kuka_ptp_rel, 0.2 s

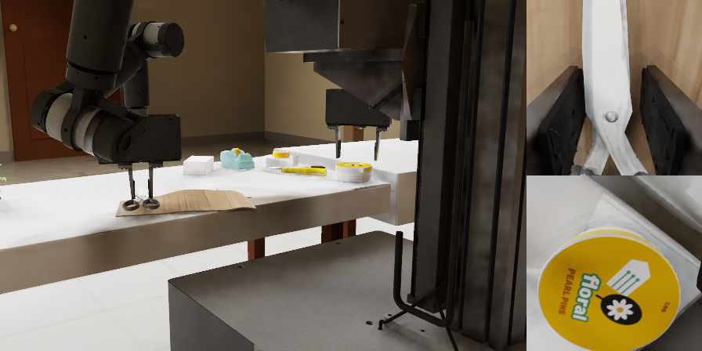R joints 131 -80 46 102 40 -122 -69, 329 -301 61, 1 0 -100, -81 -58 -1, 86. L joints -109 -83 143 -110 -20 113 -39, 355 254 22, 5 -2 -100, -35 -94 0, 25. Camera -644 644 265, 81 -55 -19, -56 -83 0

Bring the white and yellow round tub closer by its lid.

R: PTP_REL {A1 -0.59, A2 0.34, A3 -0.21, A4 -0.07, A5 -0.37, A6 0.72, A7 -0.28}
L: GRIP(17.8)
